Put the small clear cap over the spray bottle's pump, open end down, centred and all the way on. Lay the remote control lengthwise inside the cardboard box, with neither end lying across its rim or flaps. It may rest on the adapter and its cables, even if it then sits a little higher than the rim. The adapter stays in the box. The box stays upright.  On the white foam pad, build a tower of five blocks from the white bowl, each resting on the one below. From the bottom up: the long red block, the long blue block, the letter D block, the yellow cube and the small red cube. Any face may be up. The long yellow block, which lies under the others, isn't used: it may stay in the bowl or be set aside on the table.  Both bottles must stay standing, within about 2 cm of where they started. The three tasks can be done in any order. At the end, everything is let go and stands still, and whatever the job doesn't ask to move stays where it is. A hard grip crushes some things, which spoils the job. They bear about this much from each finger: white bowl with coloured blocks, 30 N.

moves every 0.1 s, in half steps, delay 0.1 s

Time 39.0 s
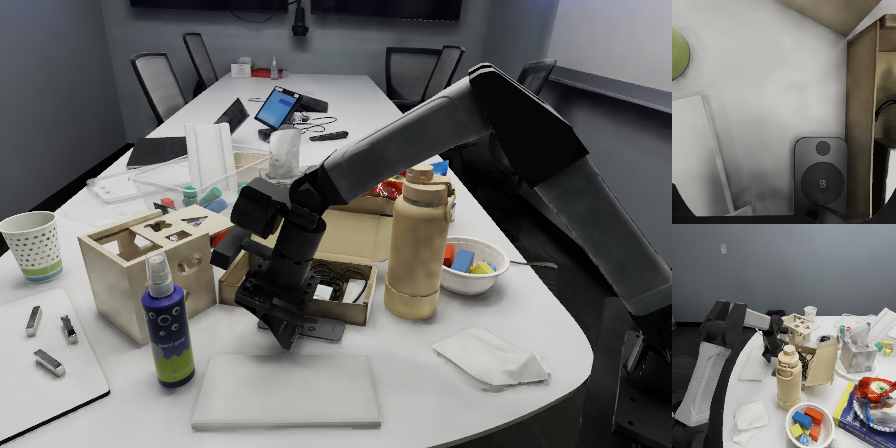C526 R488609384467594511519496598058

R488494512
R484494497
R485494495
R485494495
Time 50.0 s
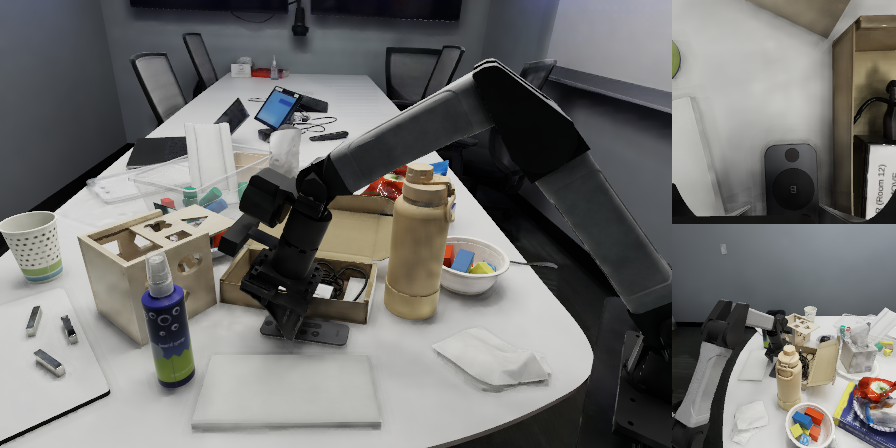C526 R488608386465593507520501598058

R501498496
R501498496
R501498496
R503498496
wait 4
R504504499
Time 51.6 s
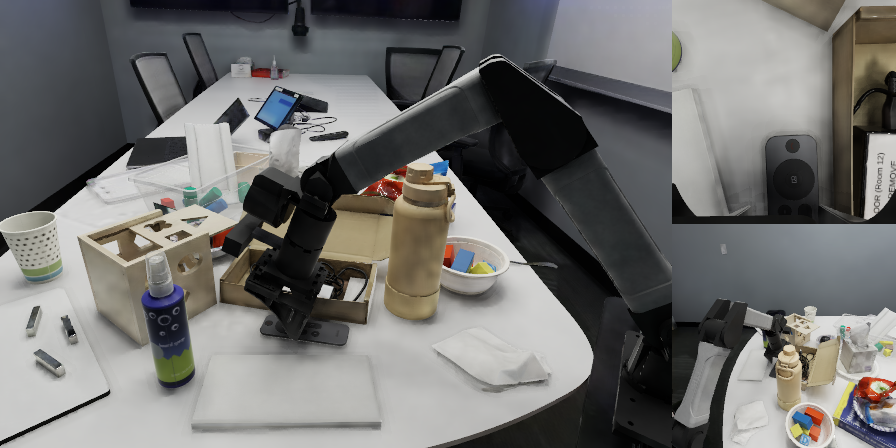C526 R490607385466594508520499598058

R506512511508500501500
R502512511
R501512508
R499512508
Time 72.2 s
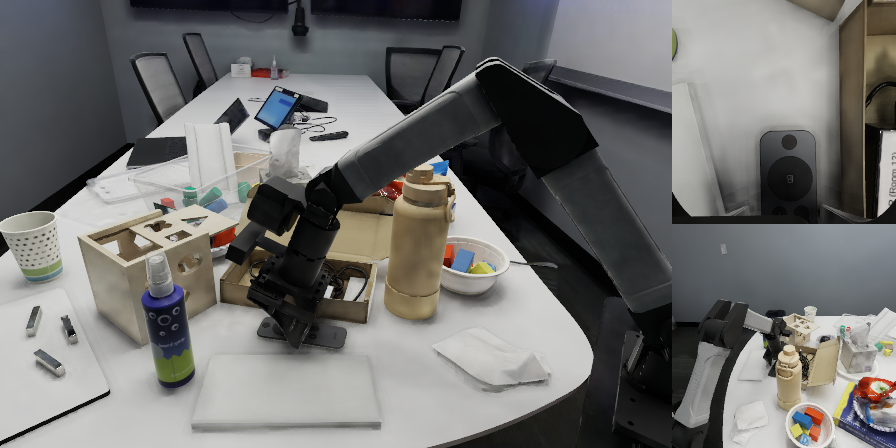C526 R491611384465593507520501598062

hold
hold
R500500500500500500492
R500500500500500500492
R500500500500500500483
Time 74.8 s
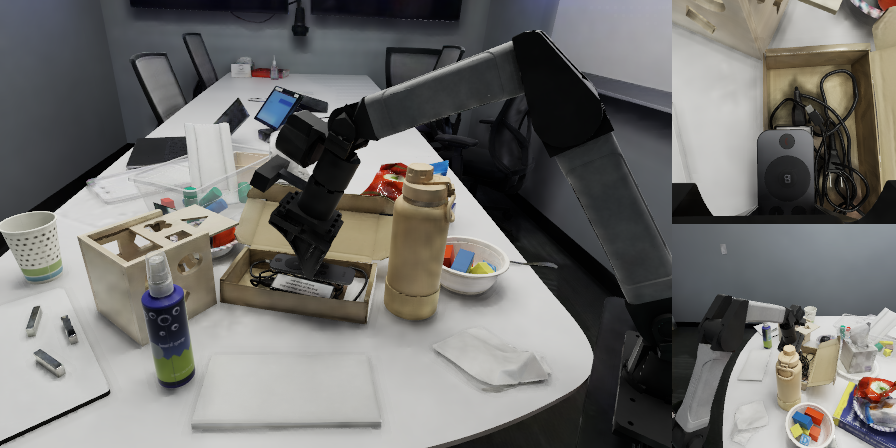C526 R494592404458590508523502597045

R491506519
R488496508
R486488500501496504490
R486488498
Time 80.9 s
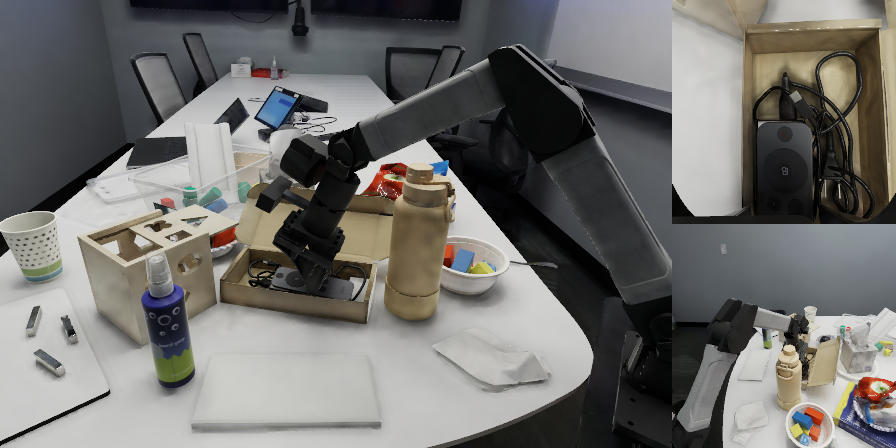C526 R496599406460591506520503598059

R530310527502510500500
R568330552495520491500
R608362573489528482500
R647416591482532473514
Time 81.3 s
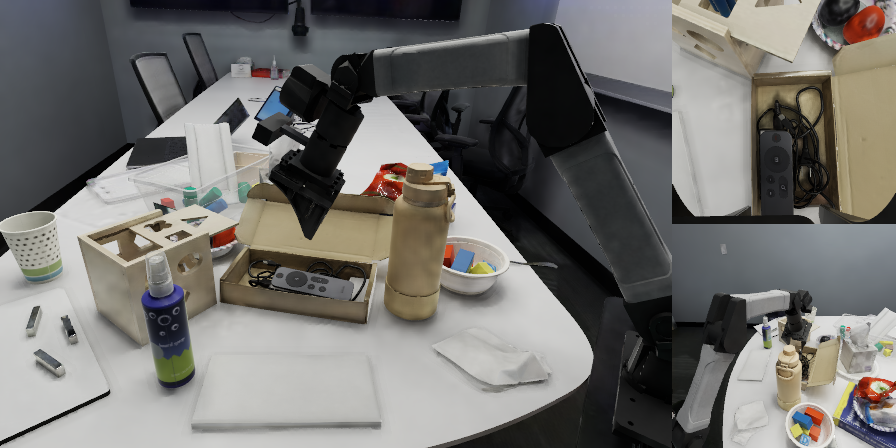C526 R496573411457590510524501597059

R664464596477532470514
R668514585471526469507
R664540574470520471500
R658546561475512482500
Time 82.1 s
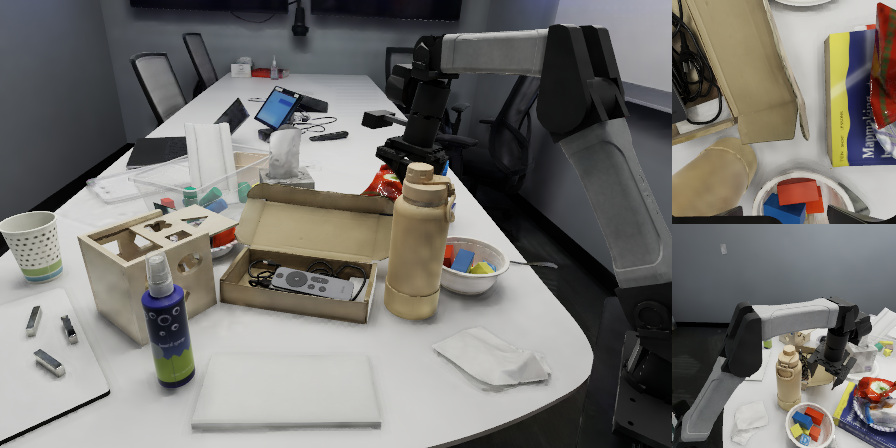C526 R548575435481598497550512586073

R560540492527480519500
R522534504529482519500
R504530513527488519500
R489512529524492516500
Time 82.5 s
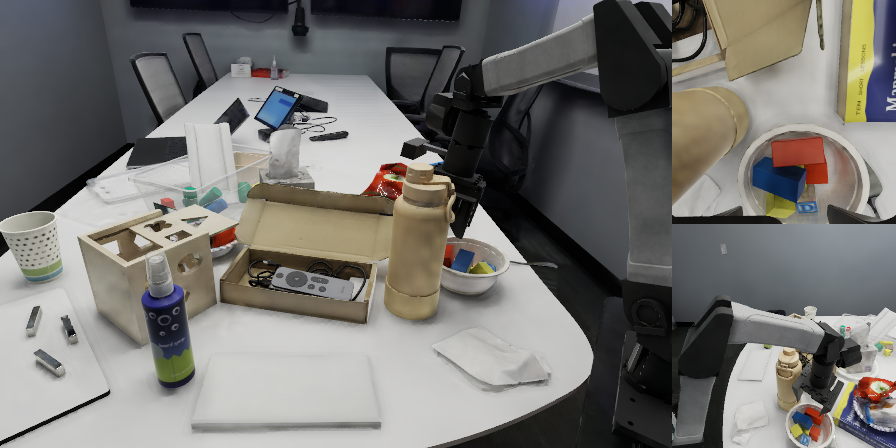C526 R562585426480598497543511590073

R485498532520496515500
R484484534518500513500
R485482528514500512500
R490482521511502510500
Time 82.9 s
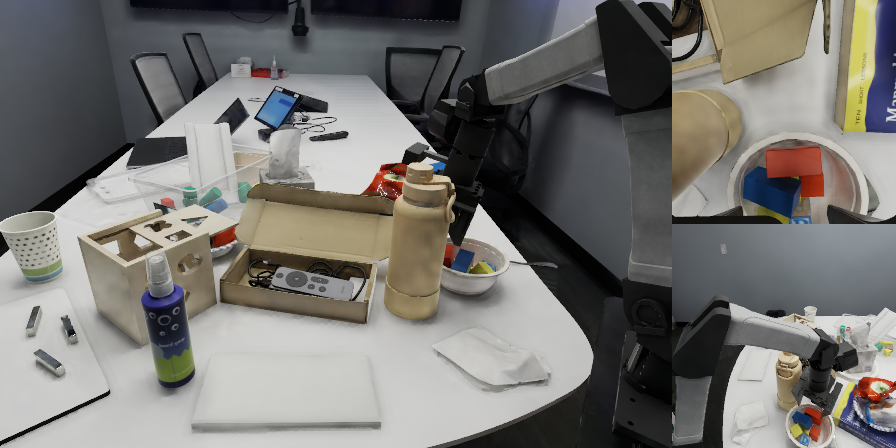C526 R561587427478597502540508591073

R493484515509502510500
R494484513507502507500
R496490510505502505500
R499498504
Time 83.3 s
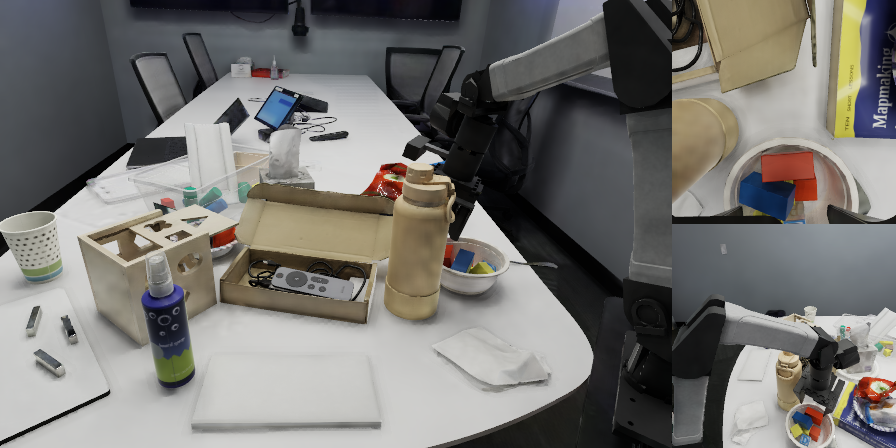C526 R561585429474596506540505591073

hold
hold
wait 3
R504520503496498499494
R505540507494496501494
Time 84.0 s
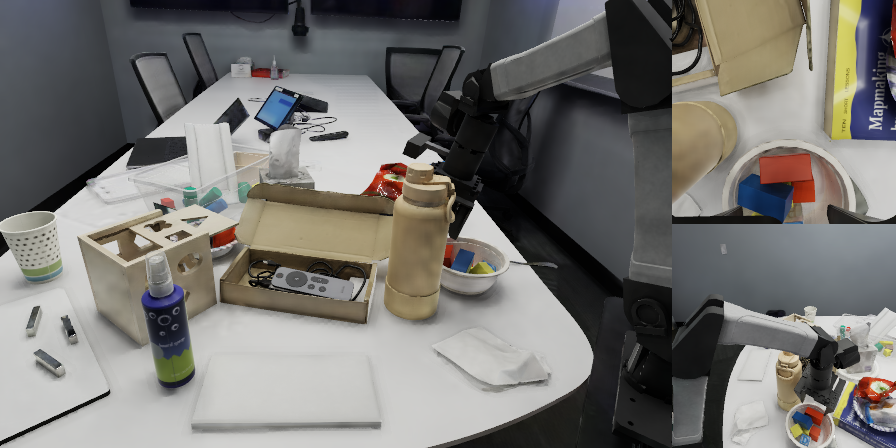C526 R560585430473596506540505591071

R503542505494496501500
R500544502494496499500
R494546499494496499500
R492544501
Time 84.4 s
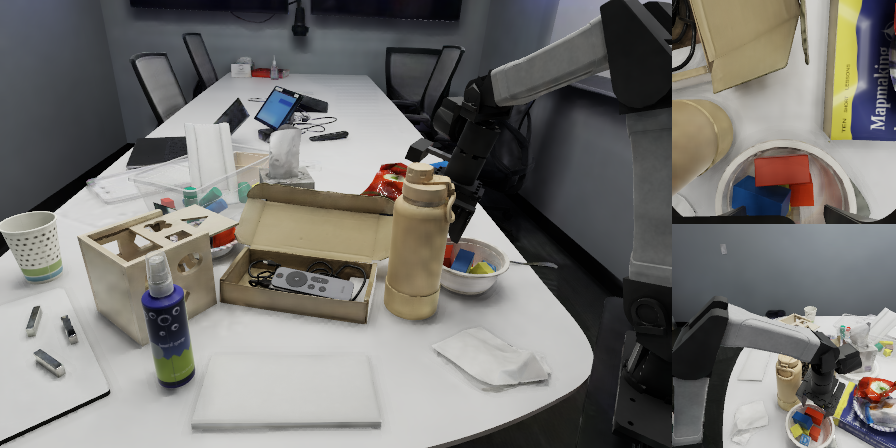C526 R561588430472596506540506591068

R489548502
R490550500
R490552500
R490552500
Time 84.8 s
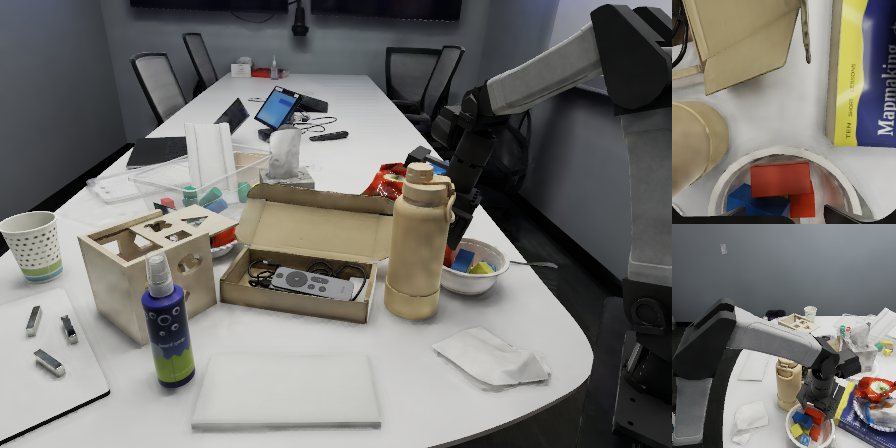C526 R561593431472596505540507591068

R490548500
R488546498
R490536496
R491528494
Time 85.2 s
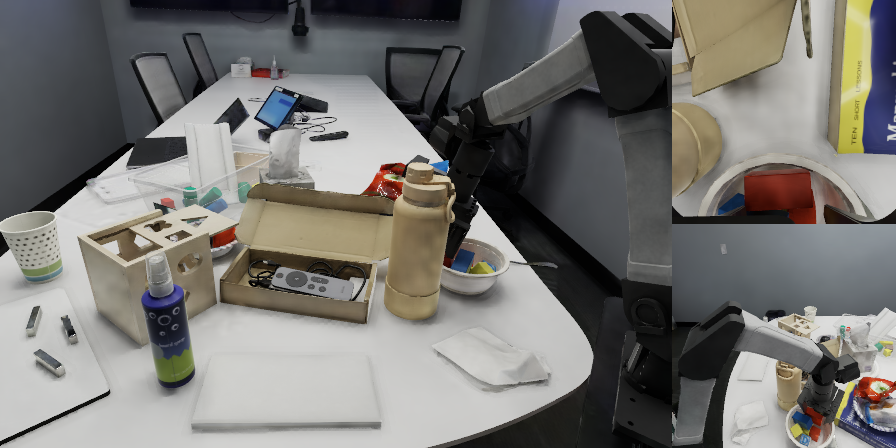C526 R561597431472596505540507591068

R490526496
R490526496
R490526496
R490526496
R492526497
R494524497
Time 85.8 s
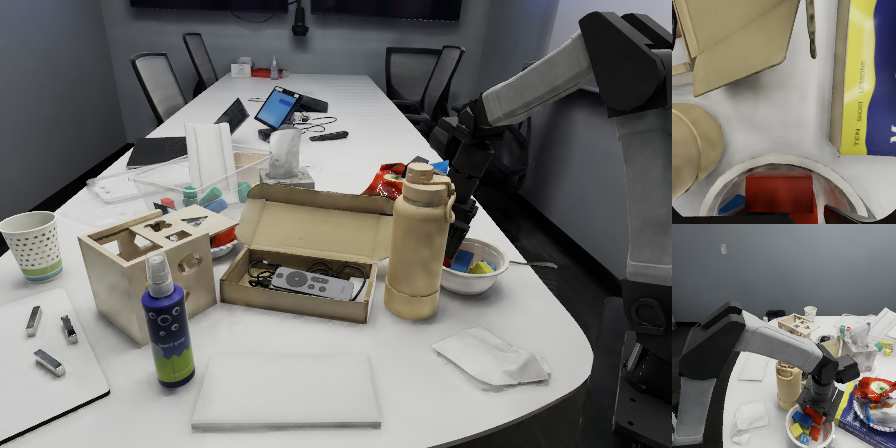C526 R560597431471596504539508592068

R500522502
R507518507501502494500
R511514510503502494500
R511512510503502492500
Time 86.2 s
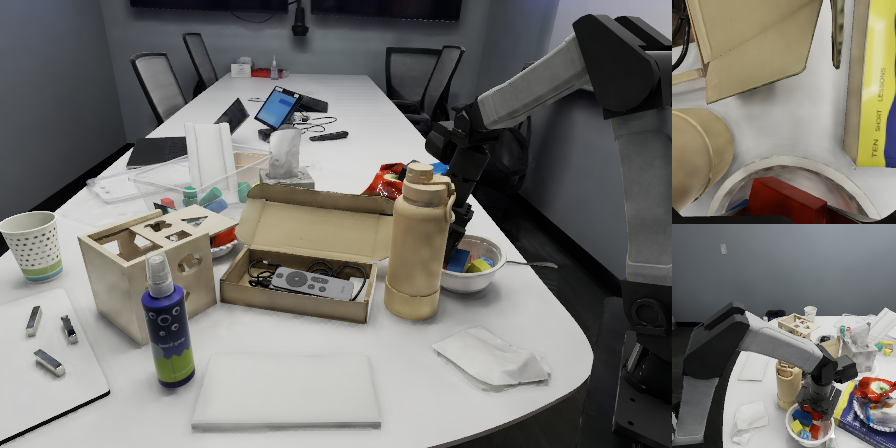C526 R558598429469595501539511592068

R512512512503502492500
R512512512503500492500
R512510512505500493500
R512510512505500493500
R512510512505500493500
R512510512505500493500
R512510512505500493500
R512506512505500493500
R512502510505500493500
R512496510505500493500
R515492509505500493500
R515488509505500493500
R515482509505500493500
R517476509505500493506
R519470509505500493506
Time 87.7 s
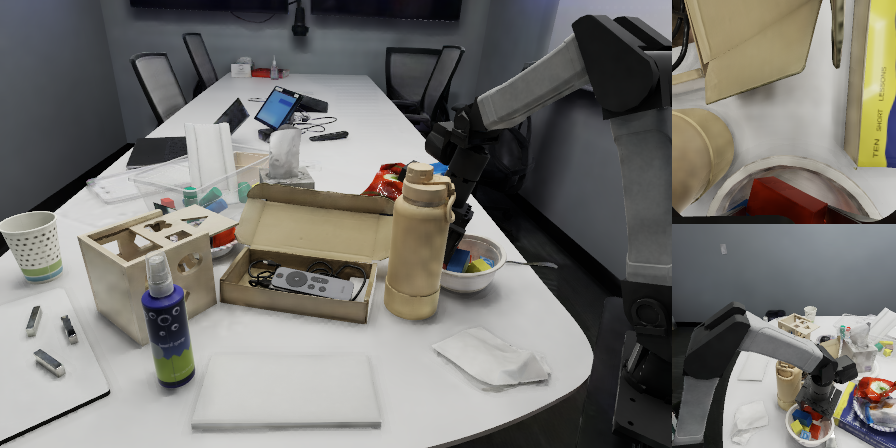C526 R558599429469595501539511591069

R519460509505500495500
R517452507
R517436507
R515422505
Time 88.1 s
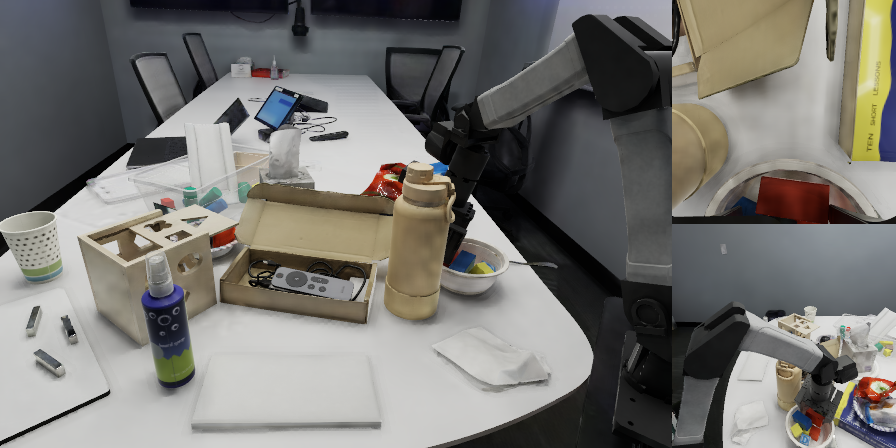C526 R559598429472596502539509592074

R515412505
R518408503
R516420499
R517434497
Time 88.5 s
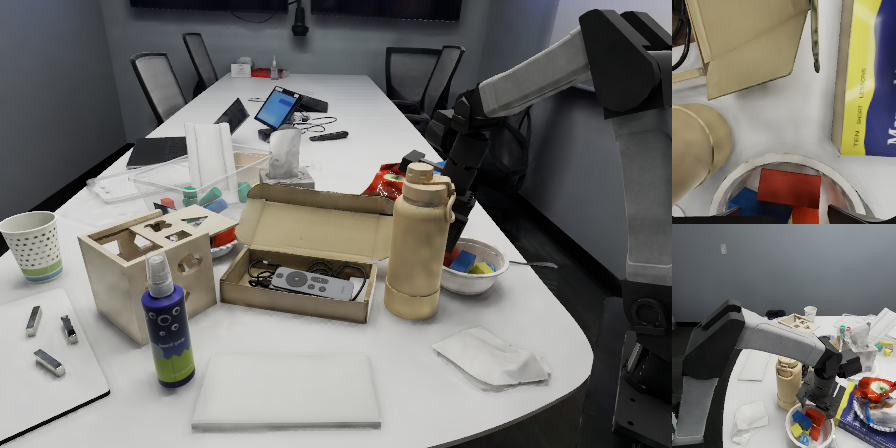C526 R559592431473596502539509592074

R515448494
R515454496
R514454500
R512454500
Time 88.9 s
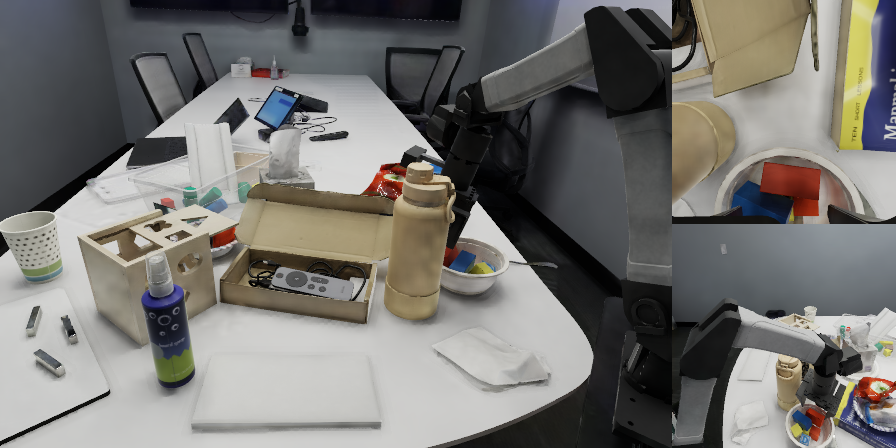C526 R560591430473596501539510592074

R510458502
R506470501
R502488498
R503502496
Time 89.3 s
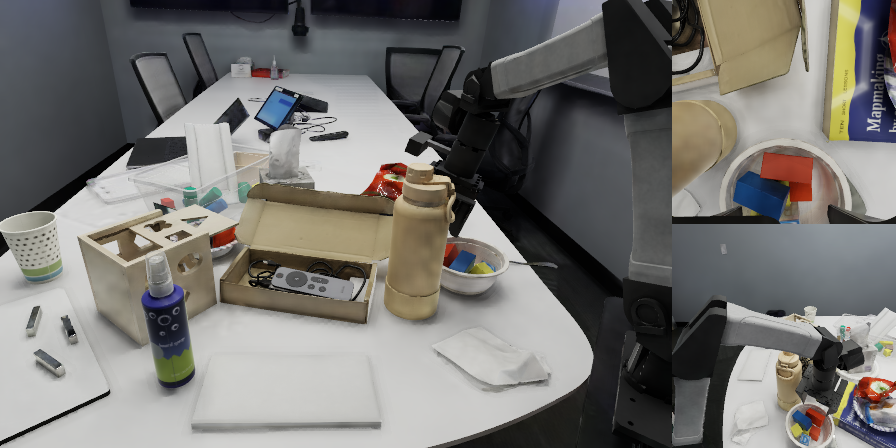C526 R561584431472596504539507592074

R503508496
R502506498
R500506500
R500506500
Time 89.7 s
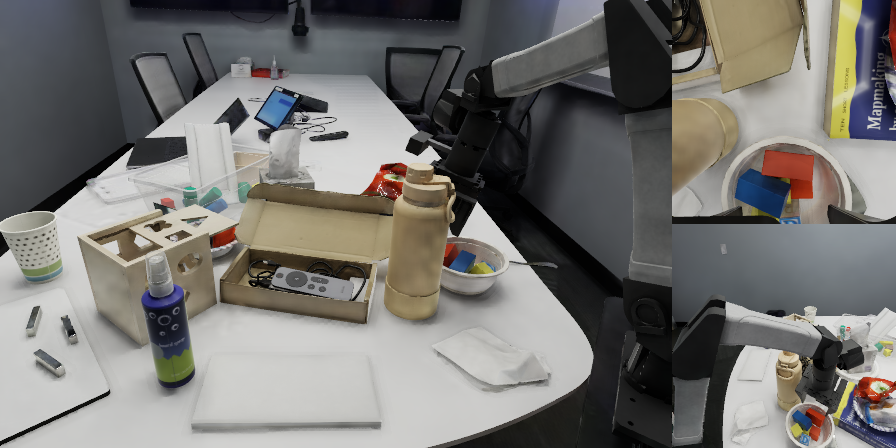C526 R561584430472596504539507592074

R500506500
R500506500
R500506500
R500506500
R500506500
R496526501502508498494
R493548505505514497494
R494560501507518495500
R494558501509520495500
R489538504508516499500
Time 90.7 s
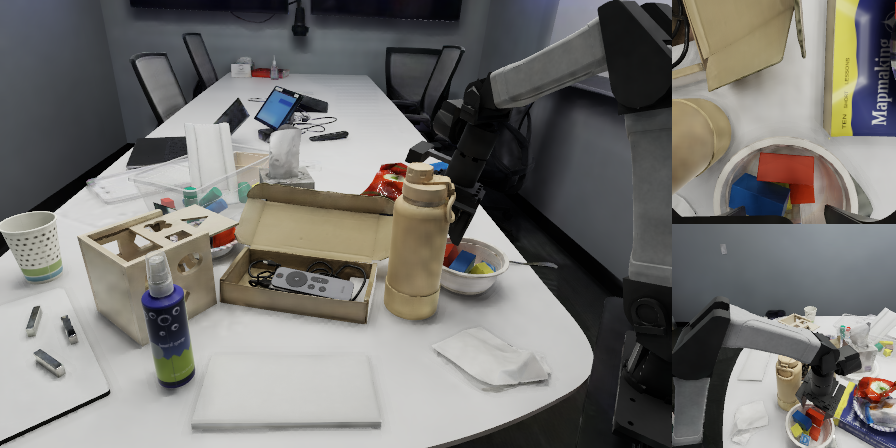C526 R562590430474596506543506590069

R485518508508510501500
R482504509508506503500
R485502506506504503500
R488504500
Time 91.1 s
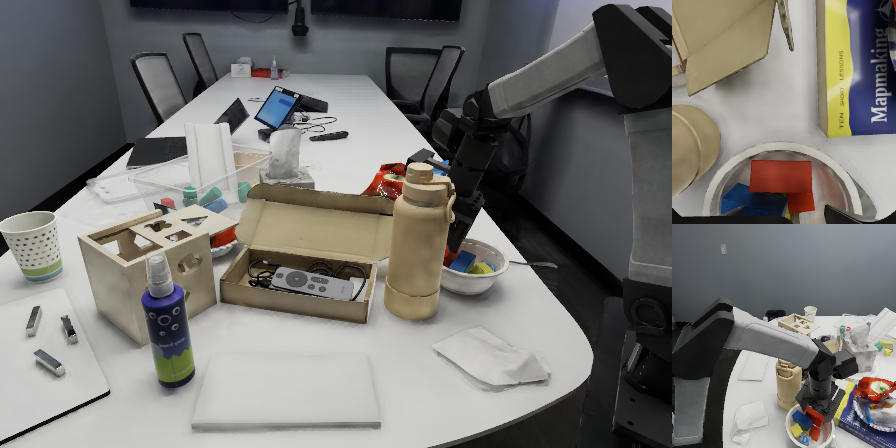C526 R562593431475596510548503588069

R488504496
R491504494
R495502495
hold
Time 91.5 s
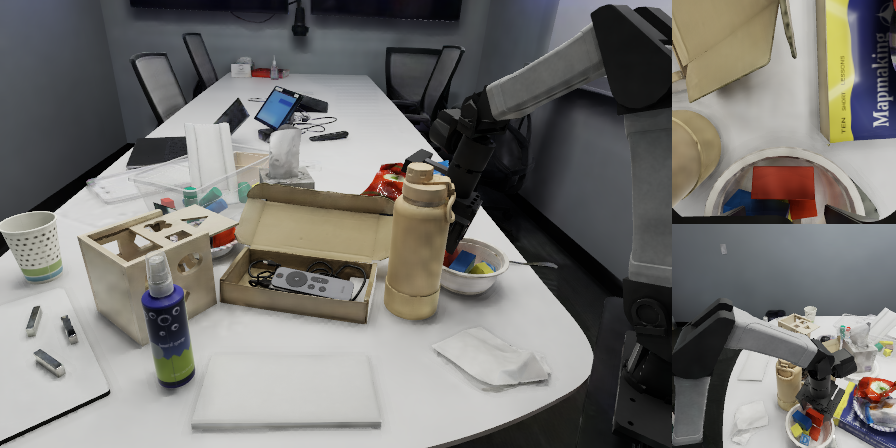C526 R561594430475596511548503588069

hold
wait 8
R498506502
R495516503
R493526505
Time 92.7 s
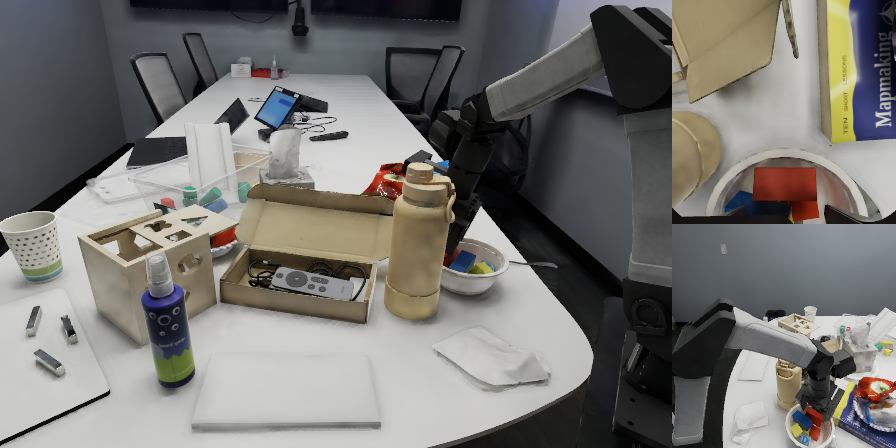C526 R561594430475596511549503587069

R491534505
R491540503
R492544499
R494536497
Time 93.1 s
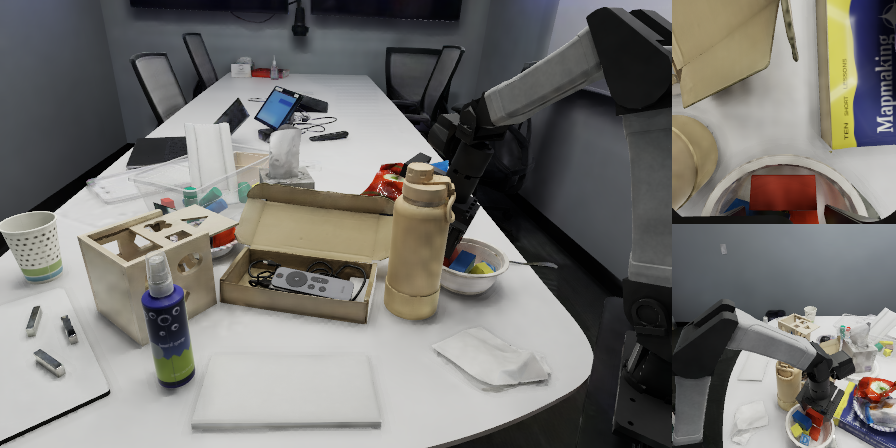C526 R560597431474596513548502588069

R496526497
R496518501
R496518499
R498518498
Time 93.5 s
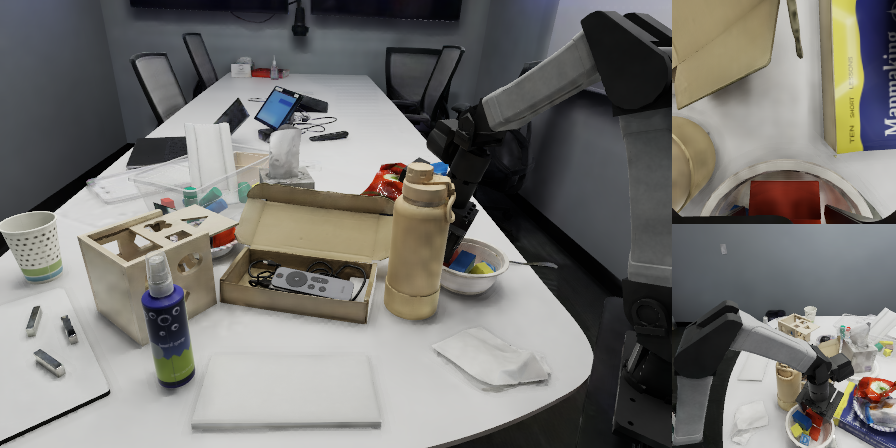C526 R560599431474596513548501588069

R498518498
R499516496
R500510498
hold
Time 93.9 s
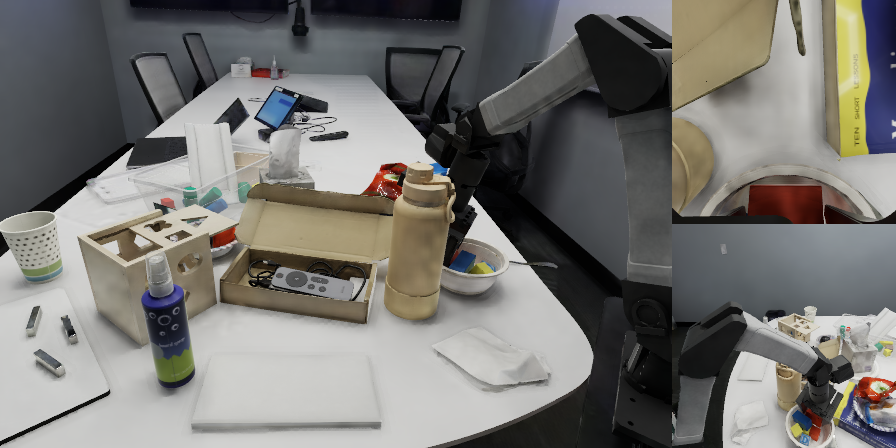C526 R559601431475596511548502587069

hold
hold
R500498500500500500494
R500498502500500500494
R500498500500500500488
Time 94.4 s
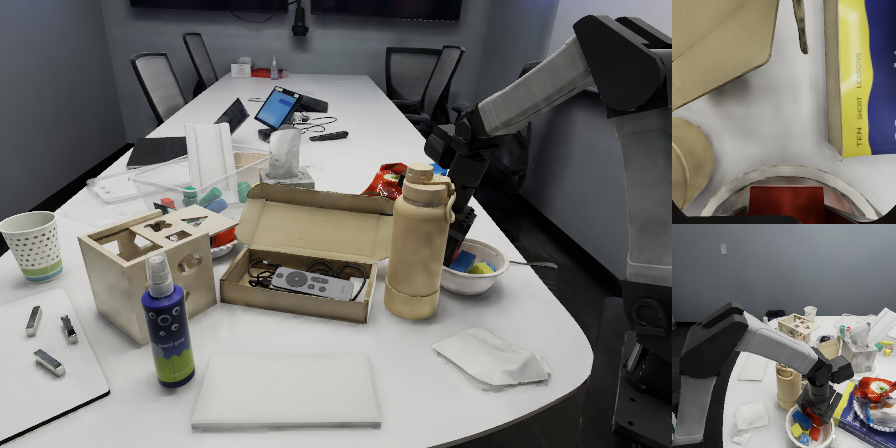C526 R559601430475596511548503587063

R500498500500500500488
R500498500500500500489
R500498500500500500490
R500498502500500500494
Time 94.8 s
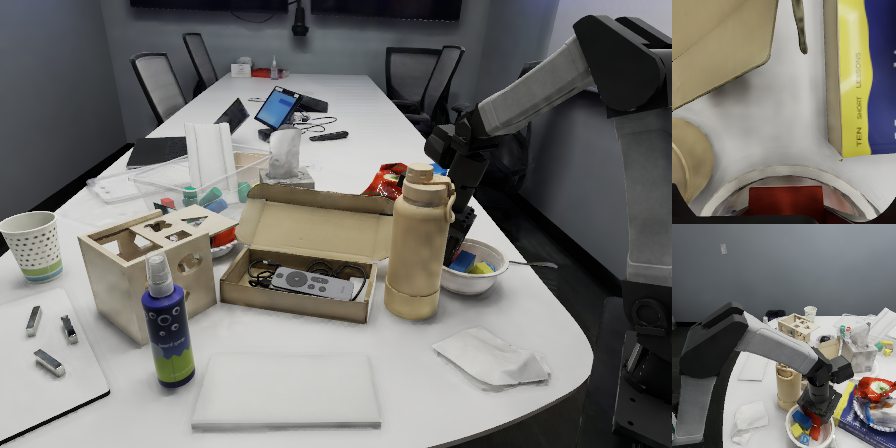C526 R559601430475596511549502587057

R500498500500500500494
R503480496500500500494
R505460493500498500504
R508426491
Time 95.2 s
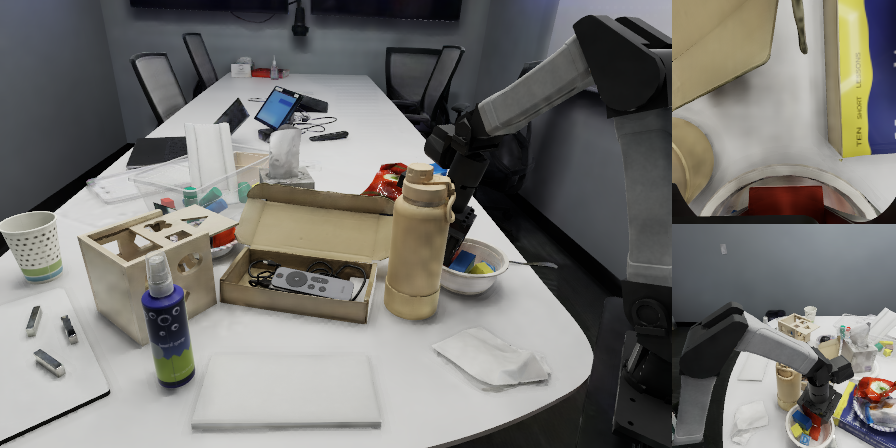C526 R560601430475596511549503587057

R510396491
R488360520511506508500
R470340548520512513500
R444338554525516518500
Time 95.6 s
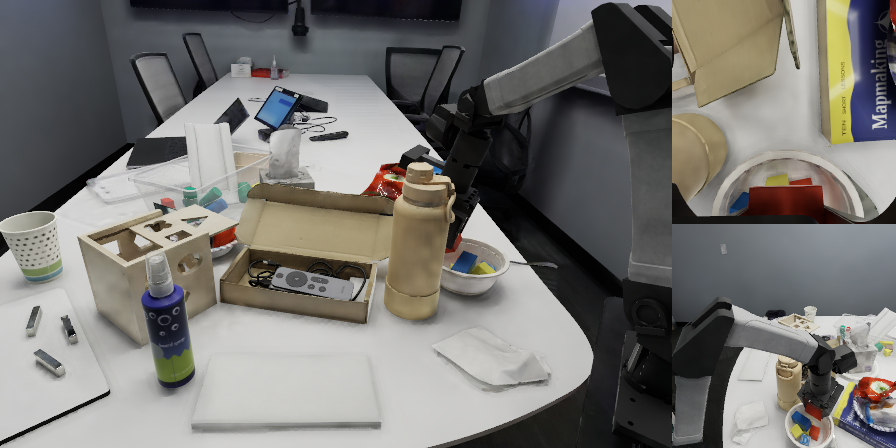C526 R558588432475596512549502587057

R428342543525518520500
R404364504521514520500
R384382479519510521500
R373422444513504518500
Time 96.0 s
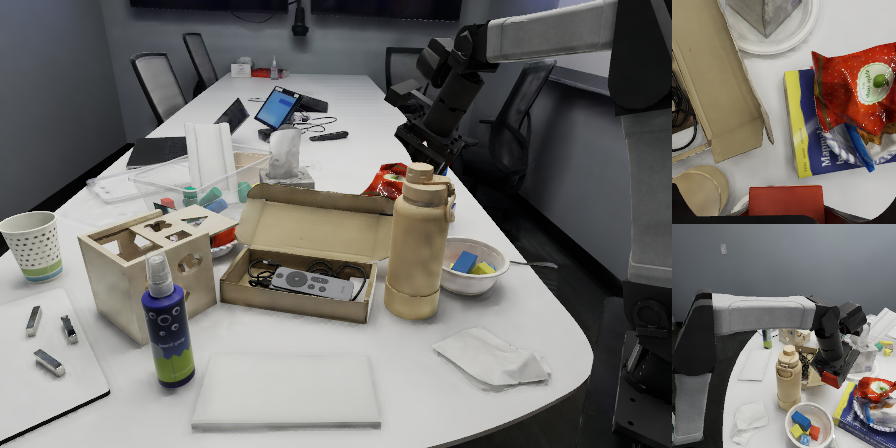C526 R544565441465589530554493584057

R371448424509498518500
R378476407508494515500
R380486403509492518500
R392506395509490518500
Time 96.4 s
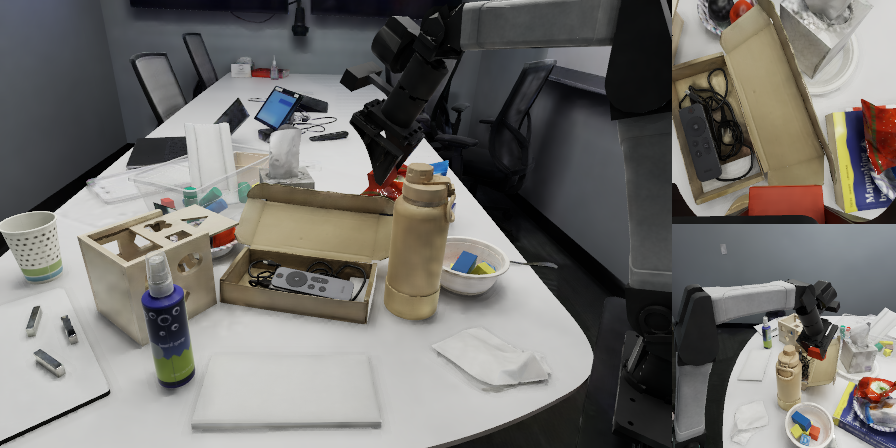C526 R522560427457586529549494587057

R401516388508488515500
R414524384508486515500
R420528383507484517500
R433534381507482517500
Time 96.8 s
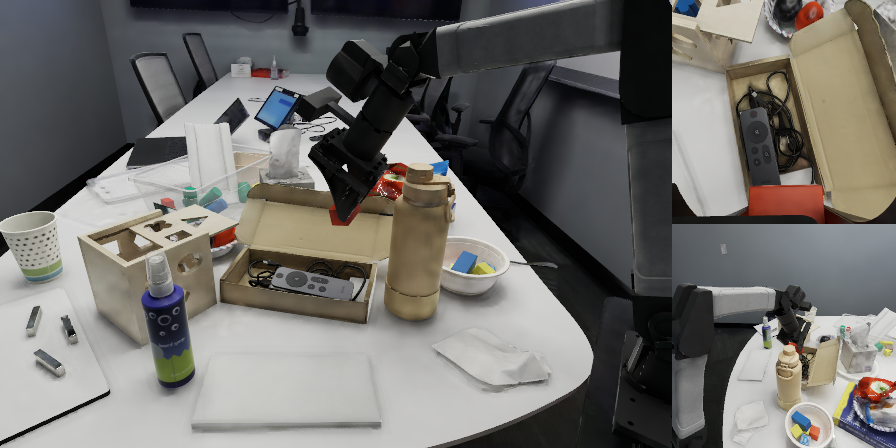C526 R507569406453585524538495592057

R439538380505480519500
R447542382503480519500
R451546380503478519500
R457550379501478518500
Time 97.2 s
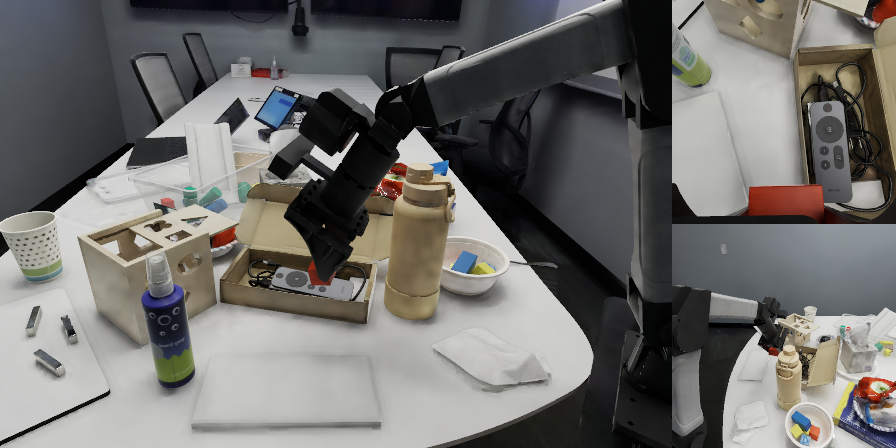C526 R500582383451585516524496597057

R459556380499476518500
R463558394497480518500
R466562411495482517500
R473558443496488513500
